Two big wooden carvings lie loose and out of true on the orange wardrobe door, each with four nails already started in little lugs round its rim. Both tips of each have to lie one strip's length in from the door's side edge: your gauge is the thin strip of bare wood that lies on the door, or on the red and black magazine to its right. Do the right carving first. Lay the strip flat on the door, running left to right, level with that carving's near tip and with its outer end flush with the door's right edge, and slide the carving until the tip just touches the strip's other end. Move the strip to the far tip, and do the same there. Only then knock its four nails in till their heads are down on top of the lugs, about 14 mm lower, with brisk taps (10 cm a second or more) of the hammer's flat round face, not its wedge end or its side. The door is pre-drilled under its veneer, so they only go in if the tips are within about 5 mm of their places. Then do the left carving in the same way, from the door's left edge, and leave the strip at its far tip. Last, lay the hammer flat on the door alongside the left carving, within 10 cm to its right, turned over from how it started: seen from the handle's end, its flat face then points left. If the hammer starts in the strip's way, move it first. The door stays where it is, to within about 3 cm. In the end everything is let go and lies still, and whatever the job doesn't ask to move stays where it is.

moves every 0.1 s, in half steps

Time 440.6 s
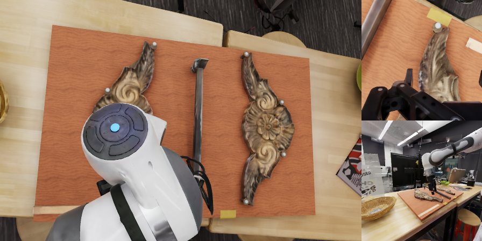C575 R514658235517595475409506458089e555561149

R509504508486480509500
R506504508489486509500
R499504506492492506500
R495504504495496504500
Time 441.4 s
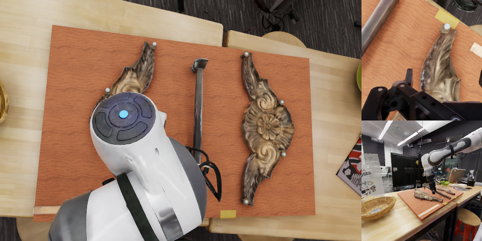C575 R516658236517595472413501450089e554561151

R496502501
hold
hold
hold
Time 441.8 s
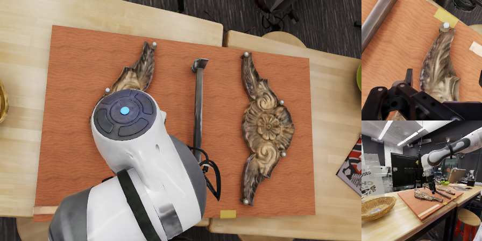C575 R516658237516595472413500451089e553561152

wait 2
R491518515
R484534528
R484536531
R482546532501502502500
R486548527
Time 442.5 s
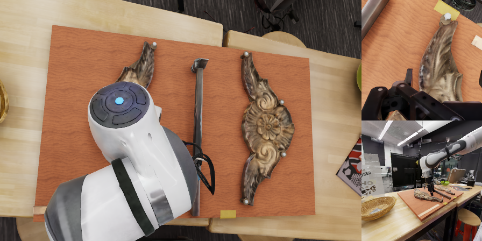C575 R514662239516594470413499451089e550562155

R489546524
R492534519
R494530515
R494526512
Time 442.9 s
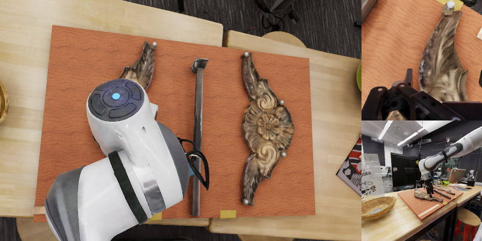C575 R513667240516594469412499452089e547563158

R496526511
R496528508
R498530507
R498532504
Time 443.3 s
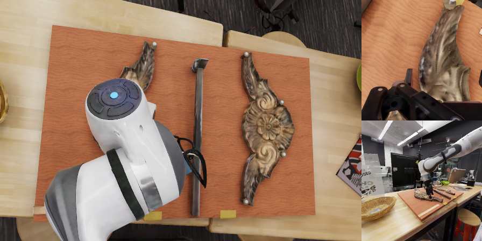C575 R513670241516594469412500452089e546563159

R500528503
R501522502
R501516502
R501514502
